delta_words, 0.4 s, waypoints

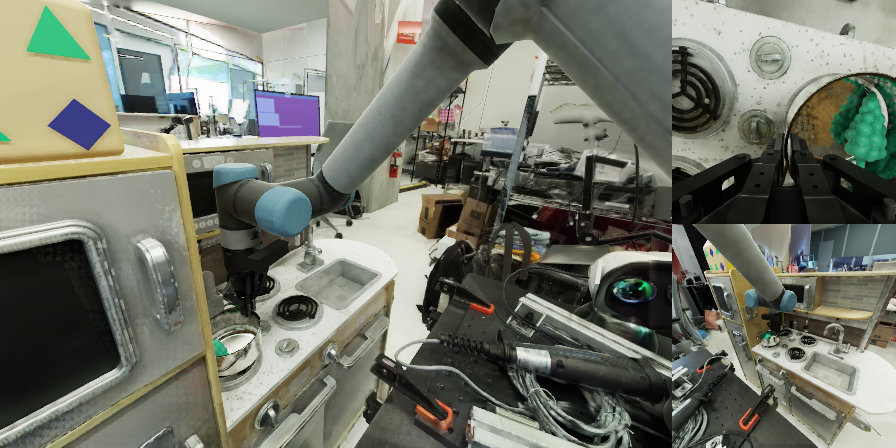R -173 387 483, 0 100 -1, -41 -1 -91, 6. Camera 484, 1 36 93, 100 -4 0

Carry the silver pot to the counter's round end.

R right 85 up 71 near 26 tipaway 0 close 5
